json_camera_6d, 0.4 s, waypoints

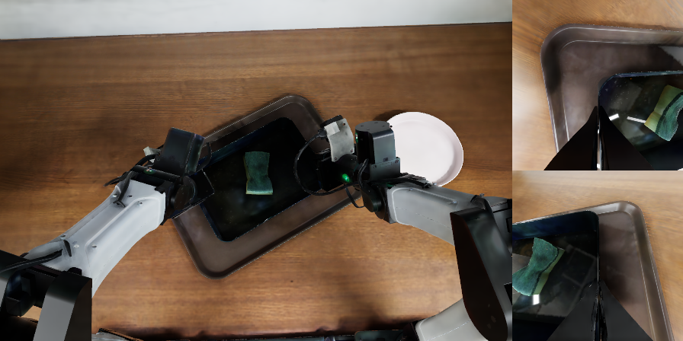R 128 -26 810, -47 -25 85, 85 -38 36, 3. L -131 43 779, 3 6 100, 85 -52 1, 4. Camera 789, -1 -36 -93
{"right": {"position": [0.128, -0.026, 0.810], "rotation": [-0.236, -0.889, -0.393, 0.850, -0.385, 0.361], "gripper": 0.003}, "left": {"position": [-0.131, 0.043, 0.779], "rotation": [-0.520, -0.852, 0.067, 0.854, -0.520, 0.006], "gripper": 0.004}}

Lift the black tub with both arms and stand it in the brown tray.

{"right": {"position": [0.131, -0.018, 0.815], "rotation": [-0.243, -0.888, -0.389, 0.846, -0.391, 0.362], "gripper": 0.000}, "left": {"position": [-0.128, 0.044, 0.790], "rotation": [-0.508, -0.858, 0.077, 0.860, -0.510, -0.002], "gripper": 0.000}}
